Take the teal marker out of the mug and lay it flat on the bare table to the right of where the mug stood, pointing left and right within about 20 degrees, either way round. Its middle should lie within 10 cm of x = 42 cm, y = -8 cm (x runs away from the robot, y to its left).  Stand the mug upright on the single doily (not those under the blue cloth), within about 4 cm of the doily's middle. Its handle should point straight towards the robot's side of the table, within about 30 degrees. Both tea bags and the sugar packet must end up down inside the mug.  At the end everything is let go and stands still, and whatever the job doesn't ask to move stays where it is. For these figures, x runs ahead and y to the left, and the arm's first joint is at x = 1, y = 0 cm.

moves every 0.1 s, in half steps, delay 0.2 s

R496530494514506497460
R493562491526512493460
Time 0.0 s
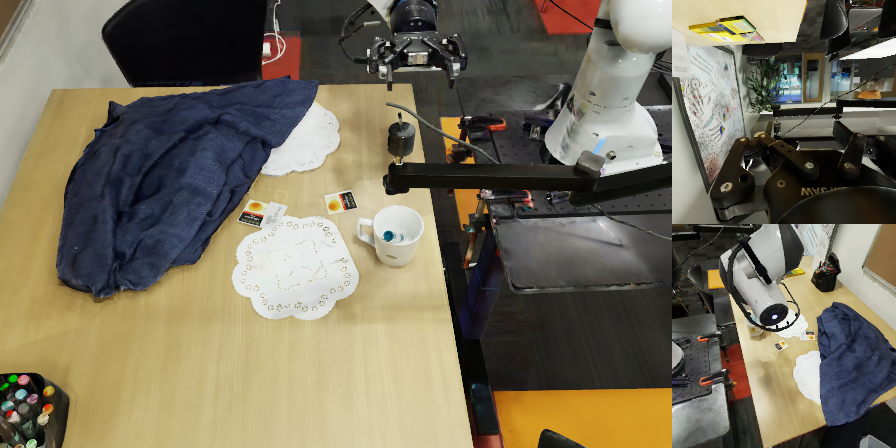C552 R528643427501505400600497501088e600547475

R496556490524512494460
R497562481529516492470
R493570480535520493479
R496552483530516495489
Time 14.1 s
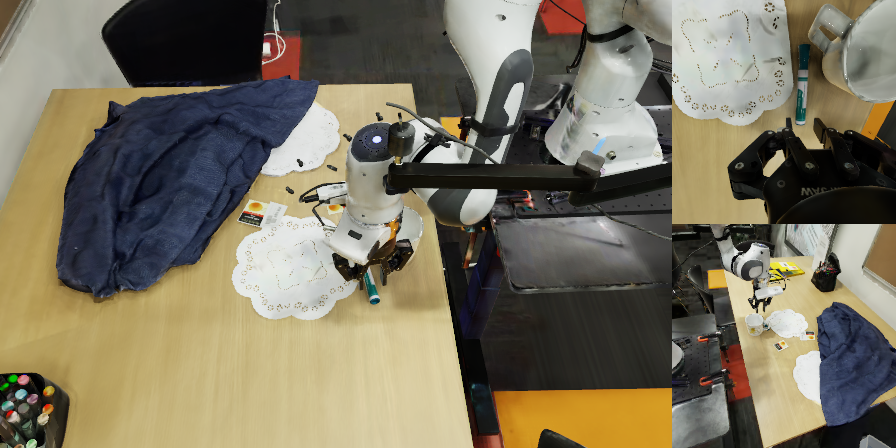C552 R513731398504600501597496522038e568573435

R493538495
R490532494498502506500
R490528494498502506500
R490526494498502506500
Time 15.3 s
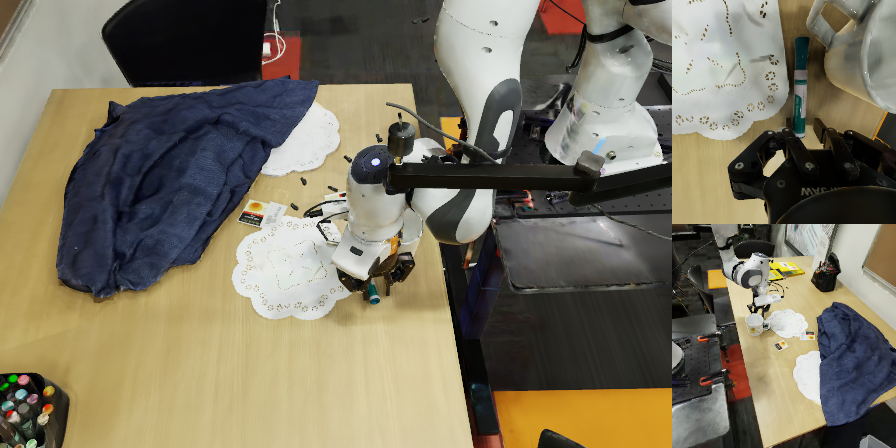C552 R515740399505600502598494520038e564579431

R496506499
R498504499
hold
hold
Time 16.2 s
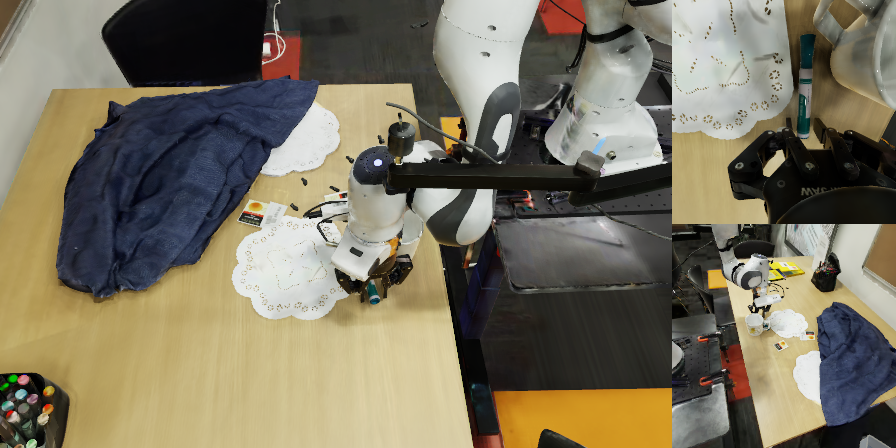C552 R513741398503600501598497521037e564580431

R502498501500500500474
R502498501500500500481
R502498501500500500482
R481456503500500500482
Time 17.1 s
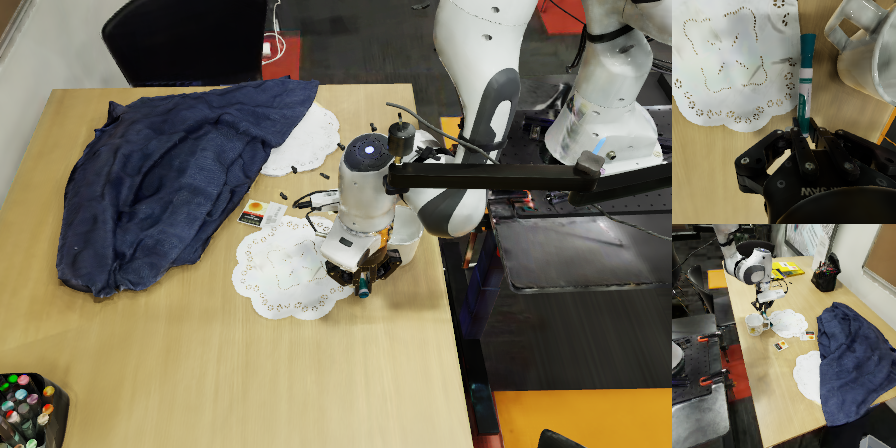C552 R508735398501600500598499520018e566577432

R492418607500504494490
R513452617500504494490
R529476617501504492490
R534486582499502491490
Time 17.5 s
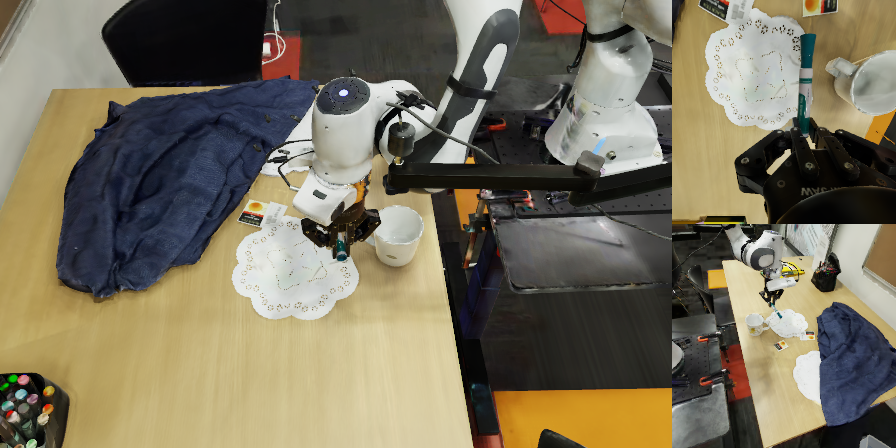C552 R498716407500600500598500518018e571566441

R532486577499502493490
R526484579
R526482592497502497490
R522482574
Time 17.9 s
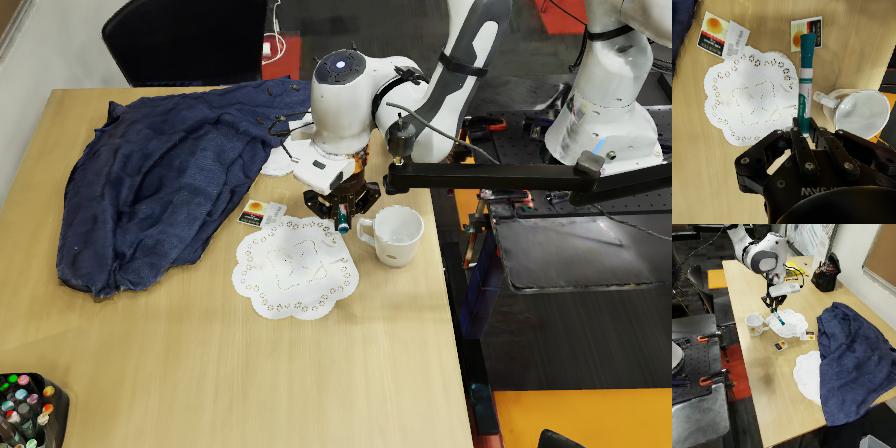C552 R499715420502600501599498516018e572564445

R525486577
R526490579496502500490
R531496590497504501490
R528494571
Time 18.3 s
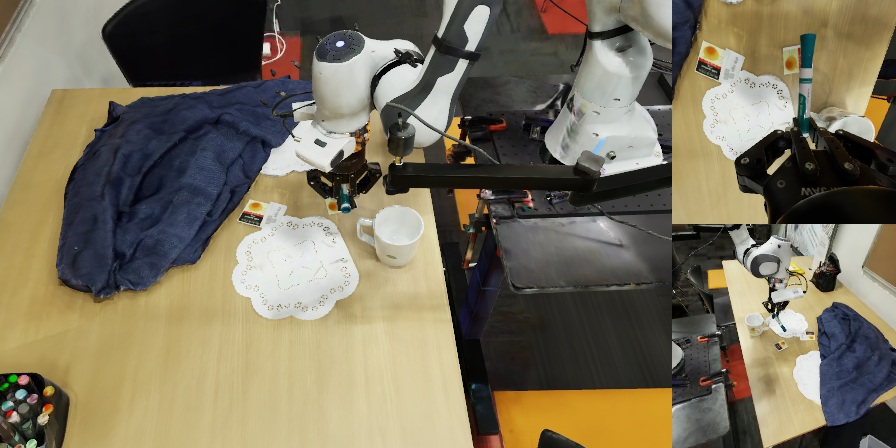C552 R501715433504600502599496514018e573562450

R532500571
R536504571496502500490
R544510580496504500490
R537506564
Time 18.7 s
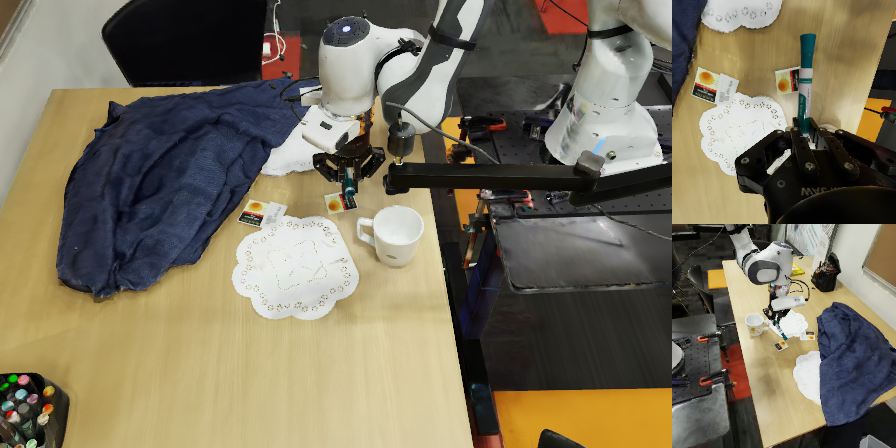C552 R503716444504600502599496512018e573561453

R539510565
R541514566497502501490
R546522572
R539516559497502501490
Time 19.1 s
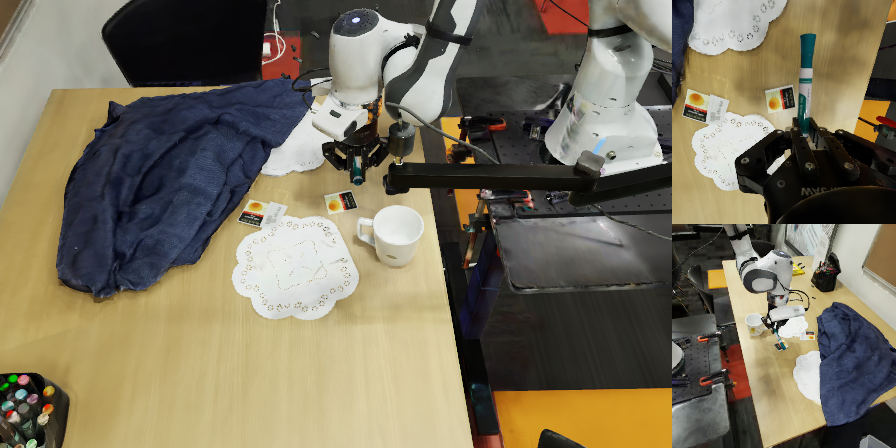C552 R507719453504600502599496510018e572561456

R536530555
R535544553497504501490
R535556553
R529550542e464524535
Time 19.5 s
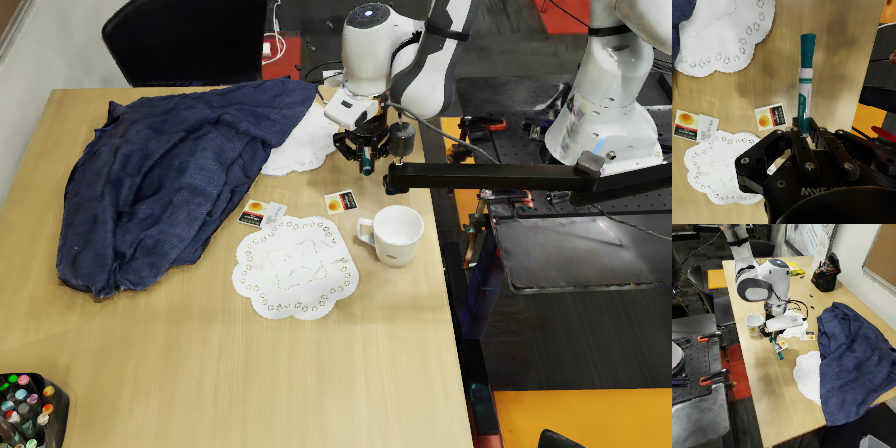C552 R512722463504600501600496509018e571561459

R519550527
R512548513
R506544507
R503542503
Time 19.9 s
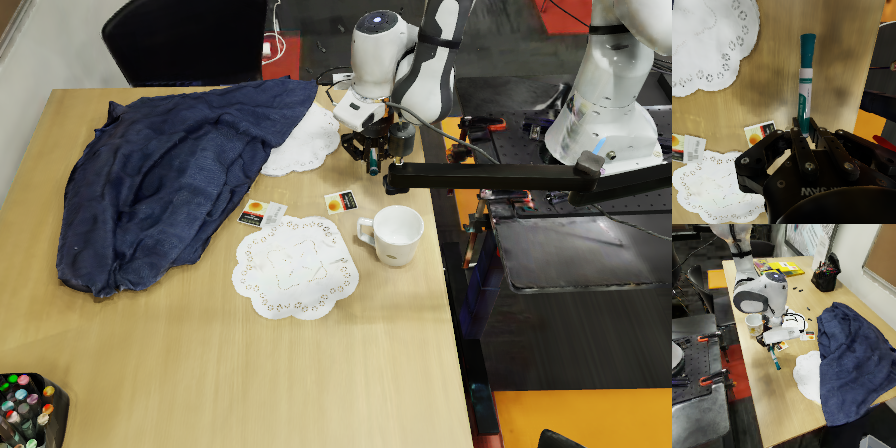C552 R516730470504600501600496506018e565565463

R499536504497498501490
R495532502
R494528504
R494524504
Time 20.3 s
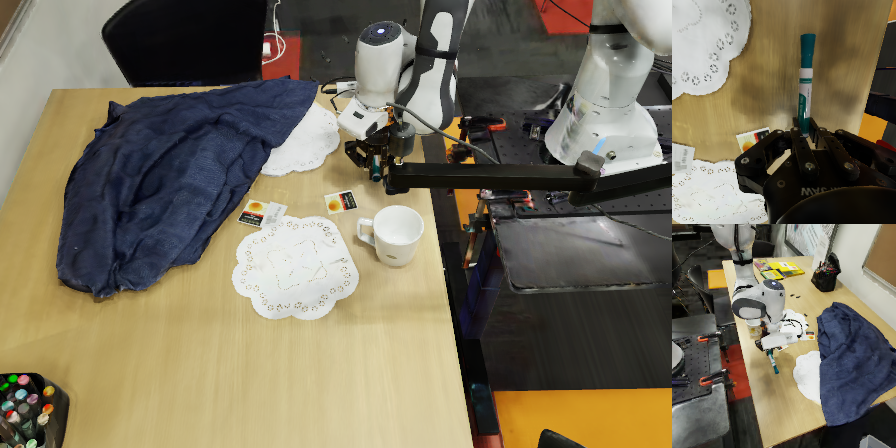C552 R518736470503600501600496506018e561569464

R495524502
R495524502
R496518500
R496512500
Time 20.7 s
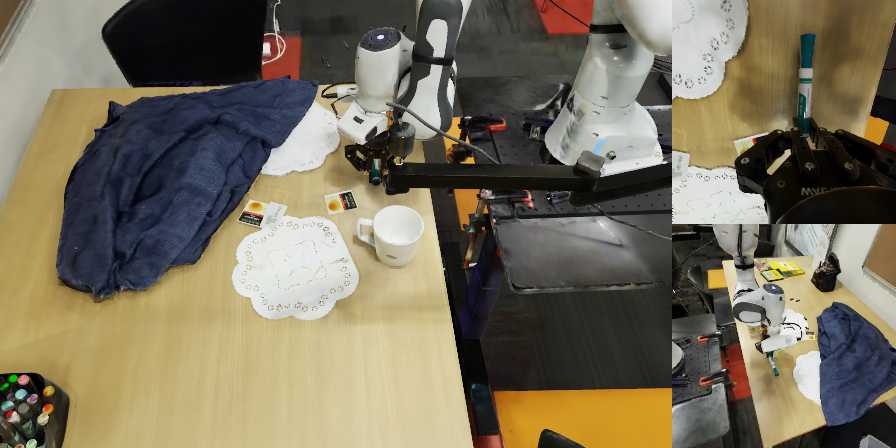C552 R518739471503600501600497505018e559571465

R494508500
R494504500
R494502500
R496502500
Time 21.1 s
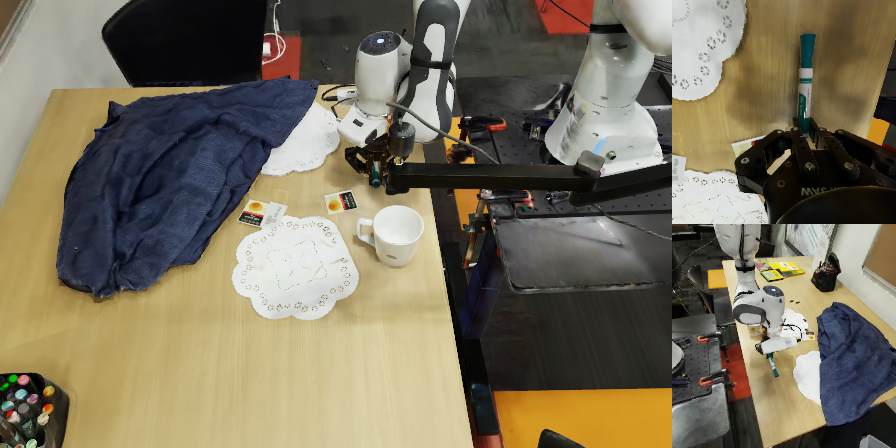C552 R518741471503600501600497505018e557573465

hold
hold
hold
hold
